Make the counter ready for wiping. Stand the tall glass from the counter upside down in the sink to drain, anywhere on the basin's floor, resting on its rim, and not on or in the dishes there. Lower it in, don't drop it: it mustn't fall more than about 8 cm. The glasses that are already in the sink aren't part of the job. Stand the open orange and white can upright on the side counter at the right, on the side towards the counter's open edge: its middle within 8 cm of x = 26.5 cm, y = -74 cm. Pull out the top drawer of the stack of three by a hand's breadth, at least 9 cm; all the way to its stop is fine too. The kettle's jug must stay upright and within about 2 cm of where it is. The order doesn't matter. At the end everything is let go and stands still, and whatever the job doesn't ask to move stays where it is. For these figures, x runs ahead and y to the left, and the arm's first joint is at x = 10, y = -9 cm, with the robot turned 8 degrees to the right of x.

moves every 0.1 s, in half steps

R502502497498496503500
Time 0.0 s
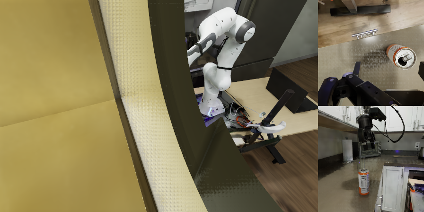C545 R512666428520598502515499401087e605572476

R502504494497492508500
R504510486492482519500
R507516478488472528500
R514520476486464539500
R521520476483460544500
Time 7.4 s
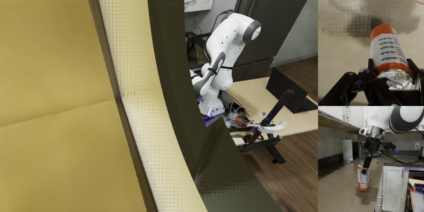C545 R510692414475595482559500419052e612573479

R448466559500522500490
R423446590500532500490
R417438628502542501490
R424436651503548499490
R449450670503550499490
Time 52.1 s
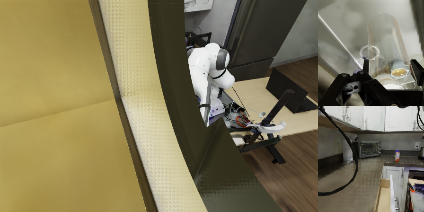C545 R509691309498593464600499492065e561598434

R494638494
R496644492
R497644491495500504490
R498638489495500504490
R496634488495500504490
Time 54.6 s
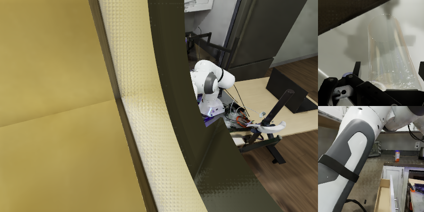C545 R508744307496593463600500492088e551624421

R500446507
R504422512
R508394520
R514378529
R523370549507500493500
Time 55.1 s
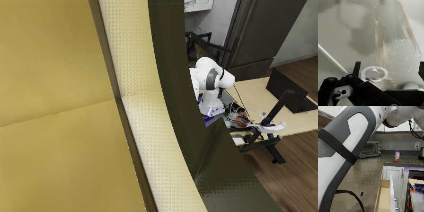C545 R505731304494591460600503492088e553618423

R529368565508500491500
R534366583508502491500
R539366593508502491500
R543370601508500491500
R546376605508500491500
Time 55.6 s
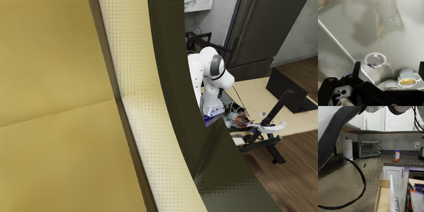C545 R505707310494591459600503491088e557603433

R545402595510498492500
R543428584509498494500
R541462565509498494500
R538484552507498493500
R533498541506500492500
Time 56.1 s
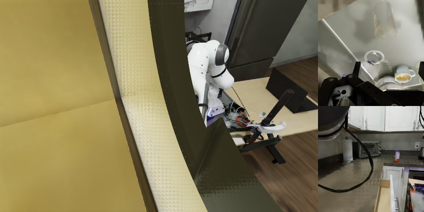C545 R507695318494592461600503491088e562593440

R529500536506500492500
R526498534506500492500
R525496531504498493500
R522494529503498495500
R514494522
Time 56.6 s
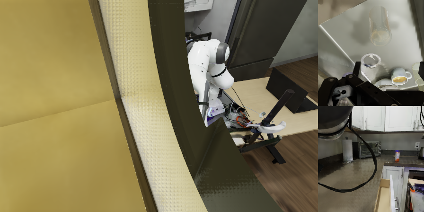C545 R510696321496592462600500492088e562592442

R510496514
R504498505
hold
R498502496
R496502495
R496502495
R497502493
R497502493
R497502493
R497502493
R497502493
R497502493
R497502493
R497502493
R497502493
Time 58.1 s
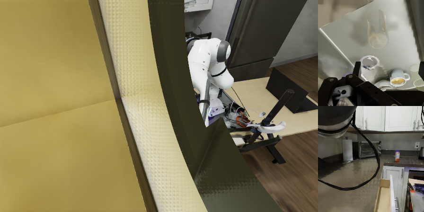C545 R511695323497593463600500492088e564591443

R497500493
R499500494
hold
hold
hold
